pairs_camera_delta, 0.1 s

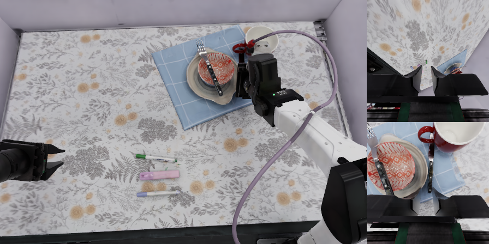R 195 -119 761, -1 -47 88, 100 -3 0, 30. L -305 85 574, -2 -1 100, 11 -99 -1, 26. Camera 746, 0 -32 -95

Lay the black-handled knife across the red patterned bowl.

R: position x=+9 y=-4 z=-7 rotation rx=+2.6 ry=+0.6 rz=+2.6 grip=-1 | L: position x=+0 y=+0 z=+0 grip=+1
